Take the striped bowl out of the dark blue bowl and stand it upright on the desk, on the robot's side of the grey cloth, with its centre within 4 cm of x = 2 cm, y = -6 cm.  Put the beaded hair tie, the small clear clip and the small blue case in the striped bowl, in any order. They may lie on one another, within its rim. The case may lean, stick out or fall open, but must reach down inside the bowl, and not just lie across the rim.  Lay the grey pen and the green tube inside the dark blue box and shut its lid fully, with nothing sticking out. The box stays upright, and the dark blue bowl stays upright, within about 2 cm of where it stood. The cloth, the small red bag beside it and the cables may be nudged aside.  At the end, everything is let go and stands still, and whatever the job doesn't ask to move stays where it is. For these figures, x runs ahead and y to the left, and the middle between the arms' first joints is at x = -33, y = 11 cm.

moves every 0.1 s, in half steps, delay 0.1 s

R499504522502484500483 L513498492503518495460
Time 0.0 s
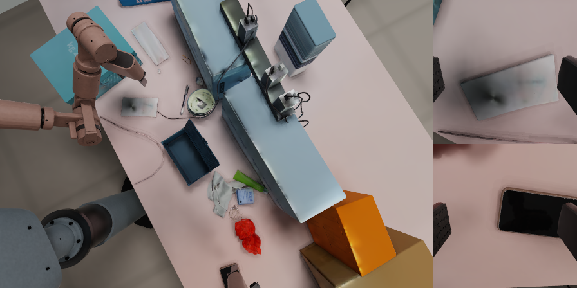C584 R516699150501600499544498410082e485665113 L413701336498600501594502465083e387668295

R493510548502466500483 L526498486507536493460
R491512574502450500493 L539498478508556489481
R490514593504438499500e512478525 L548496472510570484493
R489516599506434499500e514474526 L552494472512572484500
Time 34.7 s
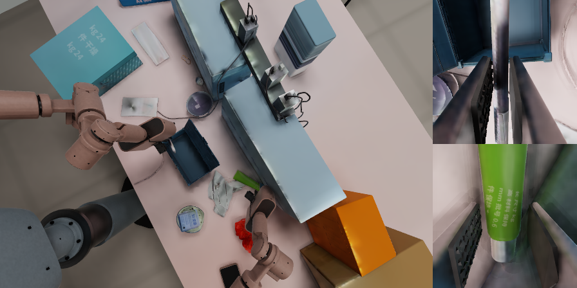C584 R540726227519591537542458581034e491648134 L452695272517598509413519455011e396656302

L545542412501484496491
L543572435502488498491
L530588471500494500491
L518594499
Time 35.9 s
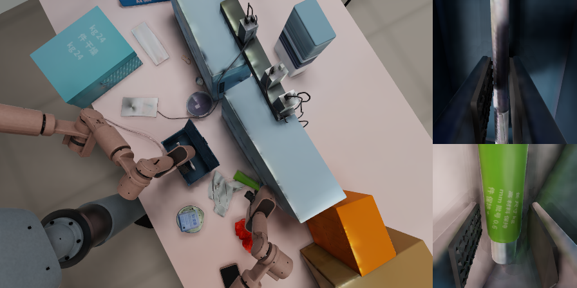C584 R540726227519591537542458581034e490648134 L464724260517598511418521447011e394665287

R500502500498500500480 L500500500500500500514
R500504502498500500480 L502498500500500500513
R500502502500498500487 L500498500500500500505
R500500500500498500488
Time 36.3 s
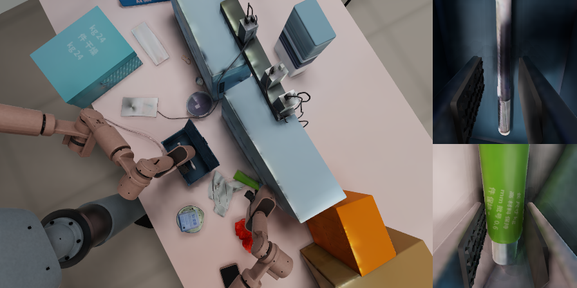C584 R541726227519591537541459581027e490647135 L464724260517598511418521447024e394665287

R500500500500500500488 L495468497e500500488
L489436492e508492485
L484404486
L480384487
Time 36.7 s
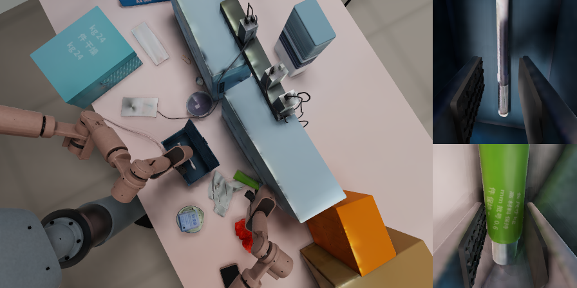C584 R541726227519591537541459581026e490647135 L461712259517598511418520447024e396663286

L467396523496500503500
L454418560495502505500
L449454593493500509500
L448482611494498511500e479492604
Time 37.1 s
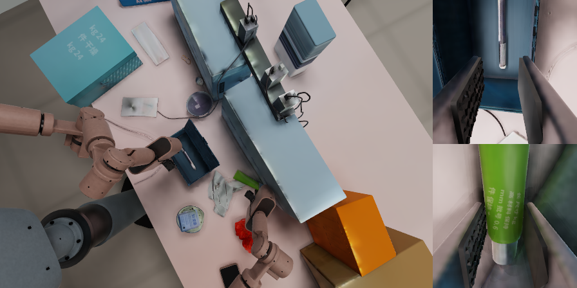C584 R541726227519591537541459581026e490647135 L453695268514599507417515447024e397659292

L445490618494498511500e471490618
L443492620494500513500
L448492613494498511500
L453492602493498509500
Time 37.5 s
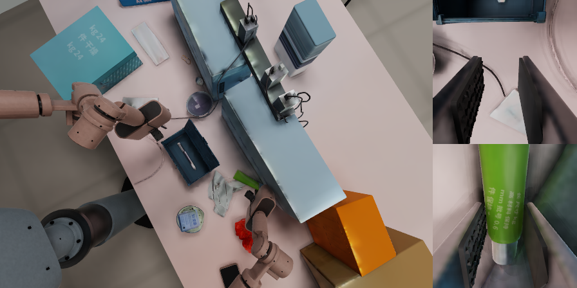C584 R541726227519591537541459581026e490647135 L441693292505600502416505446024e391657311

L463494576495498507500e468484570
L474496555497498505500e474482558
L486498530
L497500509
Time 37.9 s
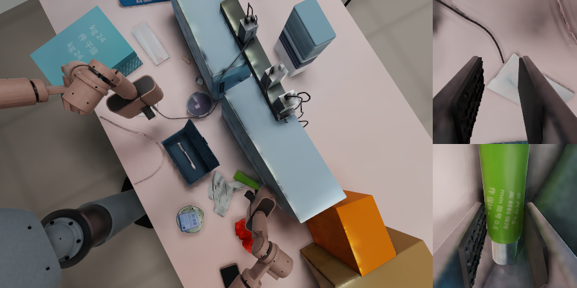C584 R541726227519591537541459581026e490647135 L435693304500600500416500445024e386656322

hold
hold
R492472487
R482442476
R457424468498508502490
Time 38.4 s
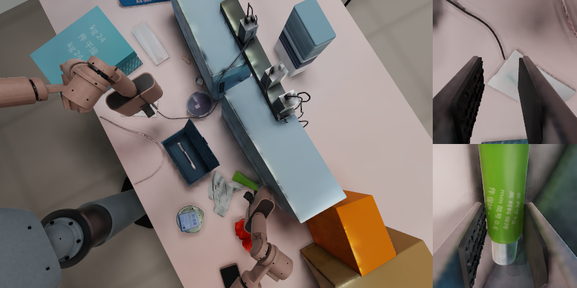C584 R538720225518591537542459581026e492647132 L435693304501600499416500445024e386656323

R436414465496514503490
R411432471491524505490
R394450480487534508490
R382458485487536508490
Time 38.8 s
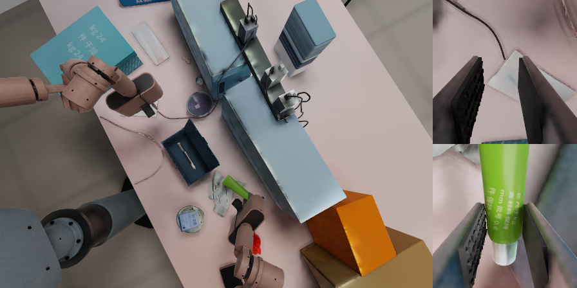C584 R520706219520594528560466572026e494644129 L435693304501600499416500445024e386656323

R381460490489536508490
R379462504489536510490
R379464516487538510490e454504600
R386474550493518505490e445504603
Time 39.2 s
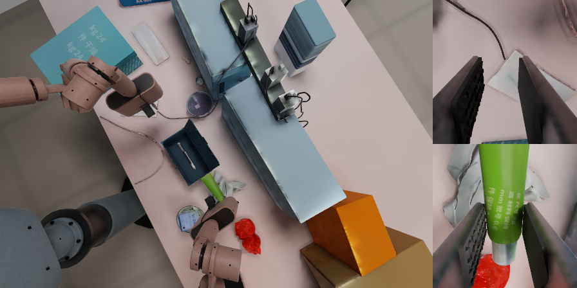C584 R495699218519597513582477553026e489643143 L435693304501600499416500445024e386656323

R392484577
R405492595
R416498602
R424516601
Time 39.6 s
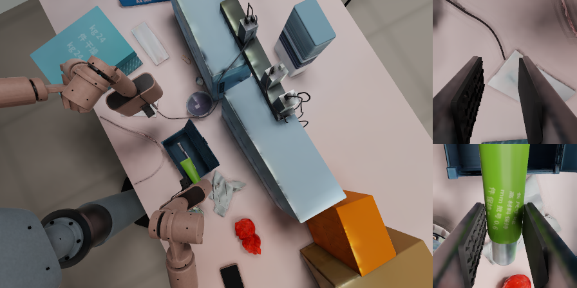C584 R476697236518598512582478552026e476642162 L435693304501600499416500445024e386656323

R428532600
R464568566
R497596535
R512592514
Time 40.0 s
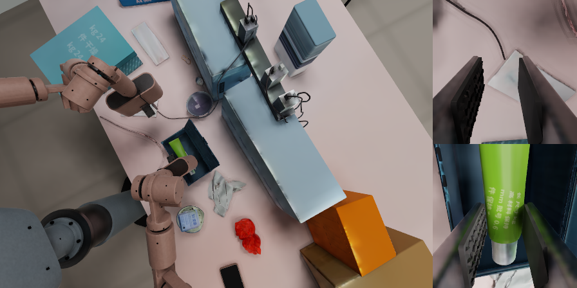C584 R470712251519597513582478552026e464643173 L435693304501600499416500445024e386656323

R513578506
R507554505
R504536501
R502516502
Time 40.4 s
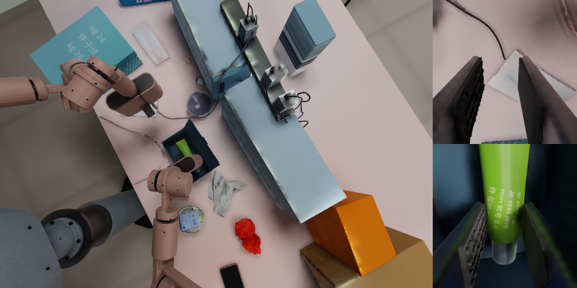C584 R471722252518598513582478552026e462646172 L435693304501600499416500445024e386656323

hold
hold
hold
hold
R500500500500500500514
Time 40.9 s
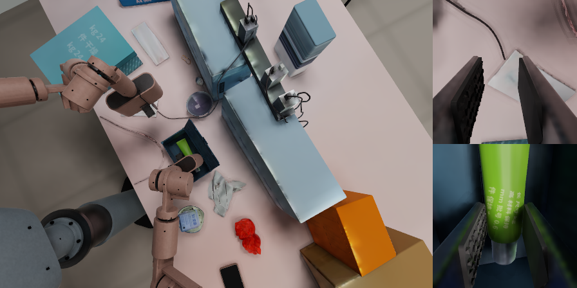C584 R471723253518598513582478552026e462646172 L435693304501600499416500445024e386656323

R500500500500500500513
R500498500500500500505
hold
R495472497
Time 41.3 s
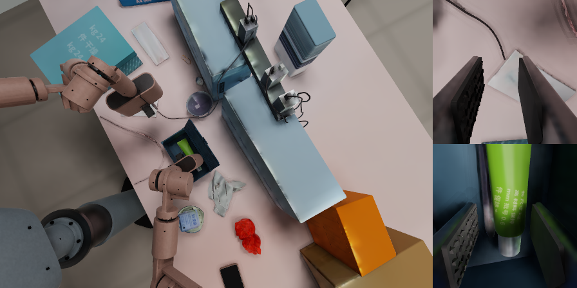C584 R471722252519597512582478552038e462645173 L435693304501600499416500445024e386656323

R489446494
R484414490
R482392489
R495384493503498504500
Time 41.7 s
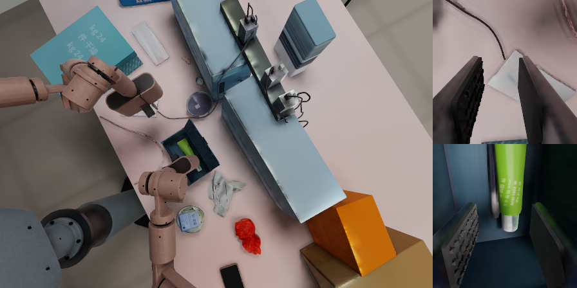C584 R468707250519598512582478553038e465641173 L435693304501600499416500445024e386656323

R504384499507498507500
R534394513520496523500
R558404524530492538500
R584432534525498531500e557460465
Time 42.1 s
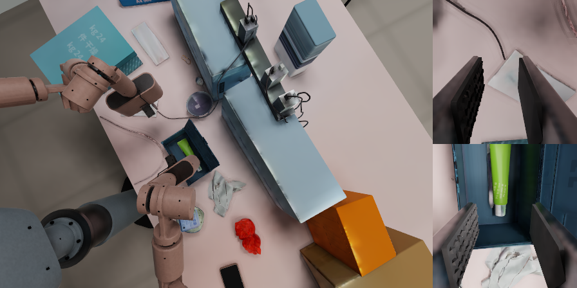C584 R472684253501597525582485555038e472632171 L435693304501600499416500445024e386656323

R597456542517500520500e531440491
R577494541507500509500
R556526534
R525540518
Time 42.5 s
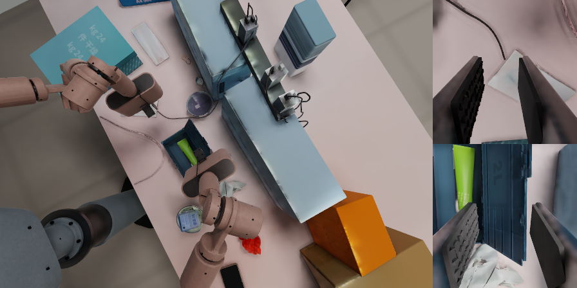C584 R489682261492594532583488554038e478626168 L435693304501600499416500445024e386656323

R503544504
R480524489502500498500
R464504477503502493500
R455500468502500490500
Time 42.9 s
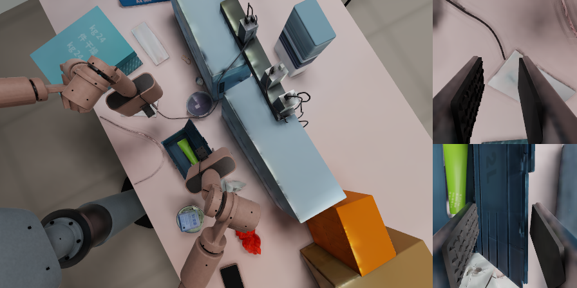C584 R486686260495594534584485553038e477631167 L435693304501600499416500445024e386656323

R450500465504498485500
R450506467508498474500
R453518469511500468500
R457532470509502468500
